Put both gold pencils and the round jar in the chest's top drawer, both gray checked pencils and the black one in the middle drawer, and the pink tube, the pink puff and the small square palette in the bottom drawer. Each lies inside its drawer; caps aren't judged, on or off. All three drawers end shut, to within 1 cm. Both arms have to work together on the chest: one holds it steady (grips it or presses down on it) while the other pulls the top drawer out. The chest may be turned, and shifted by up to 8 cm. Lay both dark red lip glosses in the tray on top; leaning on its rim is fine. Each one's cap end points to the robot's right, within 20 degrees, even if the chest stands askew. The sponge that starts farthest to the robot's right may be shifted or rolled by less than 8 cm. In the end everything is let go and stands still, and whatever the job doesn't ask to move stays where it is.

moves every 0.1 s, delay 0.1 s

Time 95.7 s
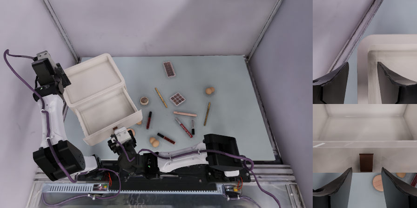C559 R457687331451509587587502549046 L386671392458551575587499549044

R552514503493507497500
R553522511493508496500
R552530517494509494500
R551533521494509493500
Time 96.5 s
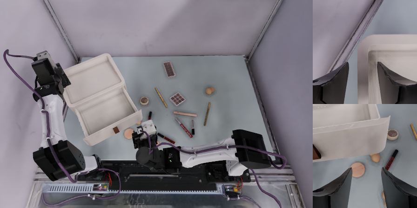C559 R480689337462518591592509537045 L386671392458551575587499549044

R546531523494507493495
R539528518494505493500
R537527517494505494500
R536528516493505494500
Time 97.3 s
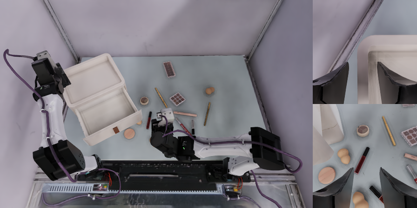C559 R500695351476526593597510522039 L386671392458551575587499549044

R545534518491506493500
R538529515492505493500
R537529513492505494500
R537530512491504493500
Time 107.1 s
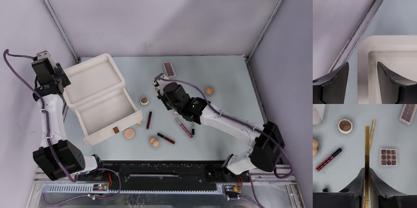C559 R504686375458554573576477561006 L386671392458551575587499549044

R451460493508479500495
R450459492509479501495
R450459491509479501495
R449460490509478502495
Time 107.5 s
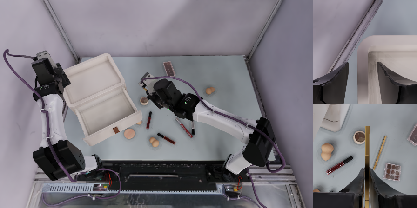C559 R491681373447553566563472573006 L386671392458551575587499549044

R448461490509478502495
R450462490508479502495
R448464489509478502495
R447465488509478502495
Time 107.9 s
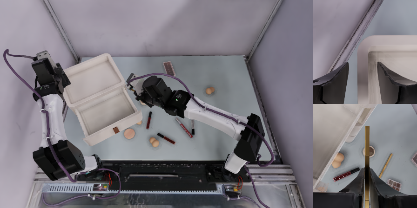C559 R478676371438552558548467581006 L386671392458551575587499549044

R450467488509479502495
R449468488509478502495
R448469487509477502495
R457470489508480503495
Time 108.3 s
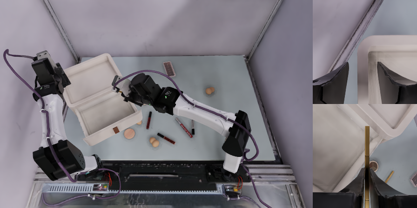C559 R465673370430552549533462587006 L386671392458551575587499549044

R458473488508480503495
R460475487508480502495
R460474488509480503495
R462476487509480503495
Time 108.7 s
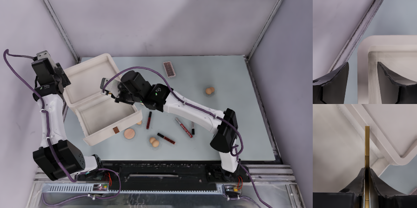C559 R454671369424551540518458589006 L386671392458551575587499549044

R468481487508480502495
R471480488508481502495
R475481489508480502495
R478483489508480501495
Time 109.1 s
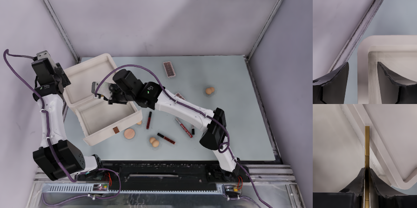C559 R447672367420552530503454589006 L386671392458551575587499549044

R484492489507482502495
R488500491506486503495
R492510493505490504495
R493514495504493505495
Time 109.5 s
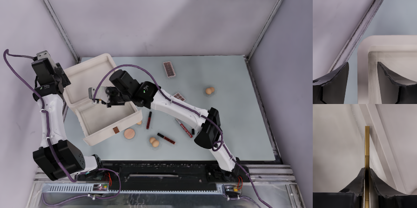C559 R444681365421558521490454588006 L386671392458551575587499549044

R492501497505495509495
R490481499507495514495
R488468499508496516495
R491465498507496514495
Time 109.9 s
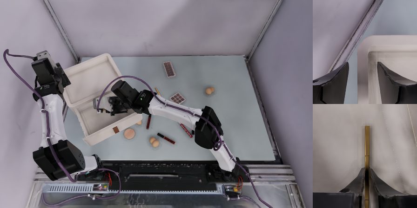C559 R445693365422560520487454588006 L386671392458551575587499549044

R491470498506496512495
R492474498505496511495
R493477497504496510495
R494481496504496509495
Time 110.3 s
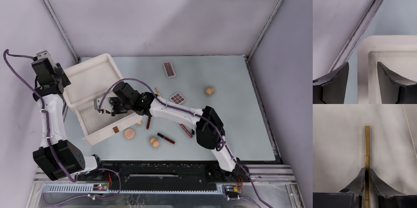C559 R444693366420556521489451587006 L386671392458551575587499549044

R495484496503496508495
R495486496502497507495
R496489496501497506495
R496490495501497505495
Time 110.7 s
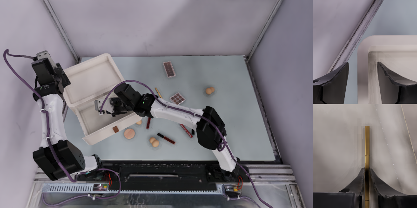C559 R443693366418553522490449585006 L386671392458551575587499549044

R497490495500497504495
R498490494500497503495
R499490494500497503495
R499490494500497503495
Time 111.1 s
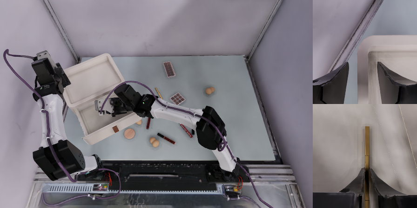C559 R443693366418552522490448585006 L386671392458551575587499549044

R499490494500497503495
R499490494499497503495
R499491495499497503495
R499491496499498502495
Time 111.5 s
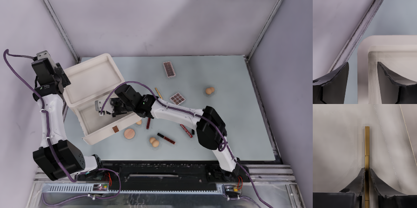C559 R443693365417552520489449585006 L386671392458551575587499549044

R499491498
R499491500
R499491501
R499491501
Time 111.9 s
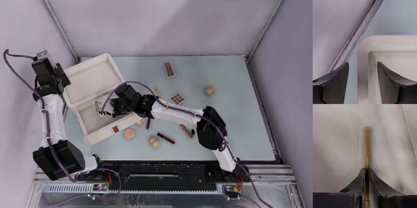C559 R443693364416552518488450585006 L386671392458551575587499549044

R499492501
R499492502
R499492502
R499492503
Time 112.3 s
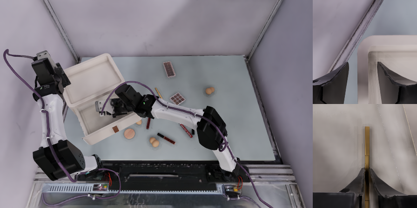C559 R443693364417552518488450586006 L386671392458551575587499549044

R499492503
R498492503502501502495
R498492502502501502495
R498494502
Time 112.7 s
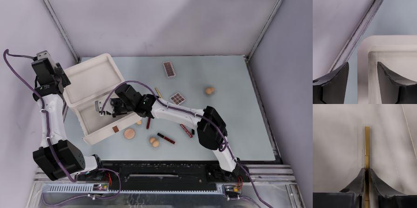C559 R443693364417552518488450586006 L386671392458551575587499549044

R499494503
R499495502
R499496501
R499497501
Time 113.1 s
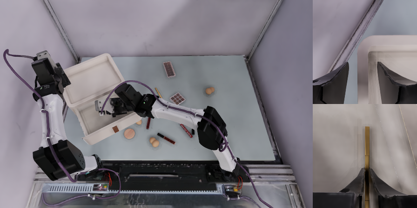C559 R443692364416551519488450586006 L386671392458551575587499549044

R498498501
hold
hold
hold
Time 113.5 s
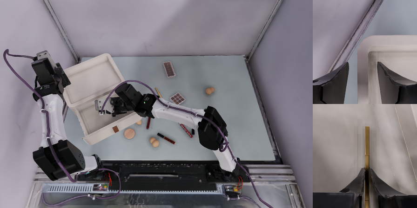C559 R443691365416550519489449585006 L386671392458551575587499549044

hold
R500502500
R500502499
R500503500
R500503500500499500514
R500502499500499500514
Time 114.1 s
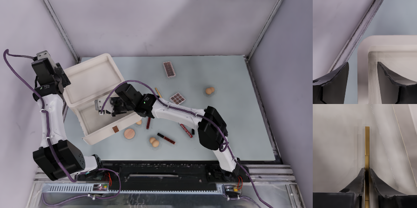C559 R442690365416550520489449585006 L386671392458551575587499549044

R500497499500499500513
R501493500
R501479500
R502466499
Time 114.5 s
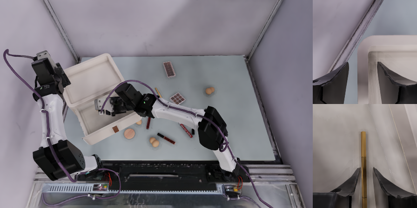C559 R442688365415548520490448585019 L386671392458551575587499549044

R503460499
R505465498498500495500
R510486499495504493500
R513509502491509491500
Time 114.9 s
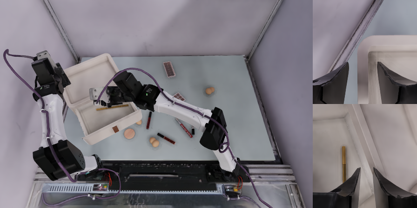C559 R441662365410538522496443582019 L386671392458551575587499549044

R523531509487514490500
R533531516485519491500
R530524515488516493500
R537514518489517496500
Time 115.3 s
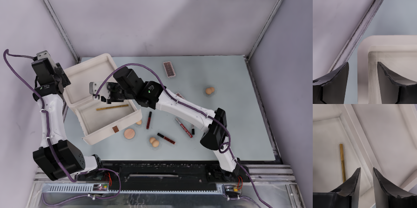C559 R446666367415545528503450587019 L386671392458551575587499549044

R543506523490518498500
R545508525490518499500
R546511529489519500500
R544517530489520500500
